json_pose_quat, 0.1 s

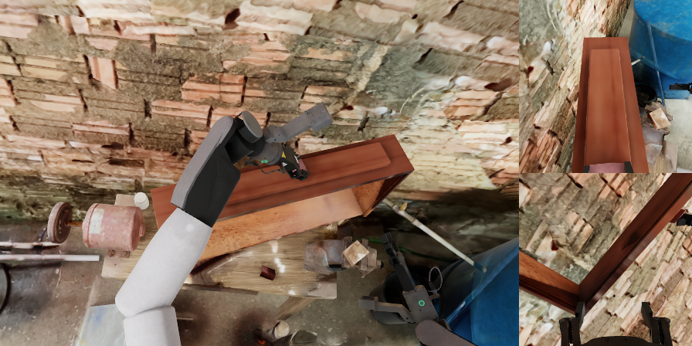R 451 -295 284, 93 33 17, -34 55 76, 70. L 605 -50 401, 19 -65 -74, -96 -27 0, 44. Camera 158 180 1179, 47 -14 -87, -6 -99 13
{"right": {"position": [0.451, -0.295, 0.284], "rotation": [0.628, 0.172, 0.619, 0.440], "gripper": 0.070}, "left": {"position": [0.605, -0.050, 0.401], "rotation": [0.216, 0.744, -0.562, 0.288], "gripper": 0.044}}

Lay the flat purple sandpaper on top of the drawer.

{"right": {"position": [0.451, -0.295, 0.283]}, "left": {"position": [0.604, -0.051, 0.393], "rotation": [0.217, 0.742, -0.565, 0.288], "gripper": 0.038}}
